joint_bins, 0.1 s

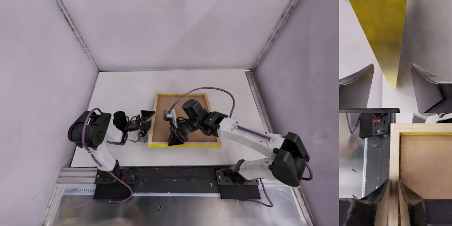R joints 49 79 56 -21 -46 -9, 128 27 179, -22 84 -50, 93 2 -37, 15. L joints -7 104 17 70 67 85, 300 122 95, 25 -96 -10, -35 1 -94, 61. Camera -120 10 856, 51 3 -86, 1 -100 -3

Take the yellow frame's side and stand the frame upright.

128 128 128 128 128 128 0 128 128 128 127 128 128 183
